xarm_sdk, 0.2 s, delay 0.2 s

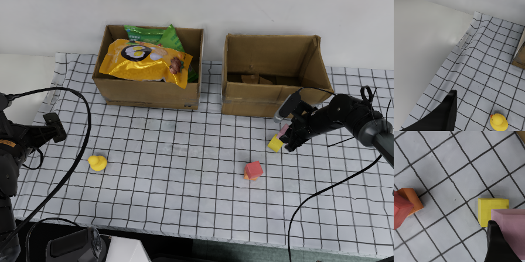R 352 -180 86, 15 27 -95, 85 -53 -2, 29. L 202 396 296, 65 35 -68, 46 -89 -2, 99. Camera 2 41 787, 43 4 -90, 11 -99 1
right.set_servo_cartesian([351.5, -179.9, 86.2, -178.9, -18.2, 57.5])
right.set_gripper_position(242)
left.set_servo_cartesian([201.6, 396.2, 296.5, -178.1, -47.3, 25.9])
left.set_gripper_position(841)

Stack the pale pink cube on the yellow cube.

right.set_servo_cartesian([350.8, -175.1, 62.1, -179.0, -18.5, 57.3])
right.set_gripper_position(206)
left.set_servo_cartesian([201.4, 396.1, 296.5, -178.1, -47.3, 26.0])
left.set_gripper_position(850)
